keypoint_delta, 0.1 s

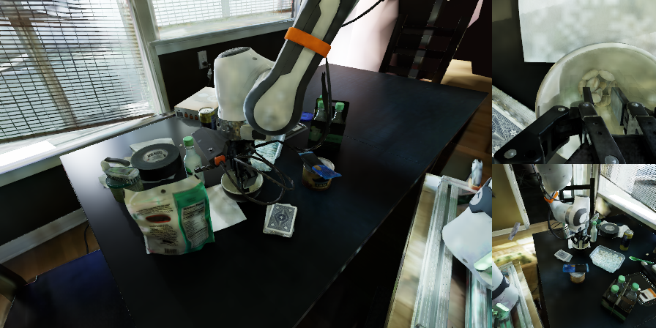R -24 441 498, 1 100 -2, -45 2 89, 25. Camera 480, -2 59 81, 100 4 0

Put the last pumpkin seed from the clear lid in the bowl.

R503494500497501500493500508
